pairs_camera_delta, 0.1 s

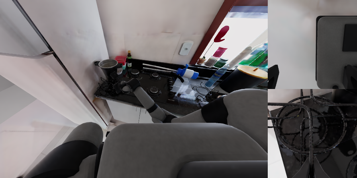R -152 -16 614, -64 5 77, 62 -55 55, 4. L -220 518 677, -3 56 83, 100 1 3, 89. Base. Camera 527, 2 -70 -72

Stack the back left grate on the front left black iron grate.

R: position x=-17 y=+2 z=+4 rotation rx=-0.4 ry=-1.2 rz=-1.2 grip=-4 | L: position x=+0 y=+0 z=+0 grip=-1 | base forward=+0 left=+0 turn_left=+0.0
